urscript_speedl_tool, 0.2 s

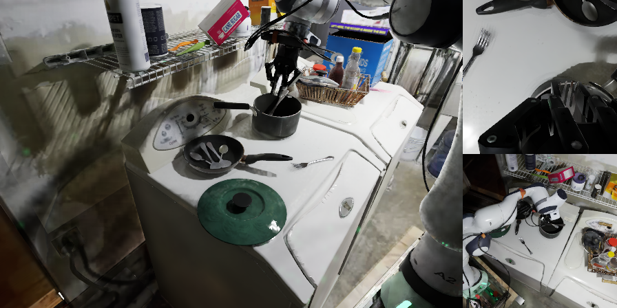R 159 362 868, -23 92 -30, -82 -2 57, 24. Camera 548, 1 58 81, 100 -2 0

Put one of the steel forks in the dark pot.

speedl(in_tool([-0.074, 0.053, 0.054, -0.09, 0.14, 0.33]), a=5)
rq_move(253)
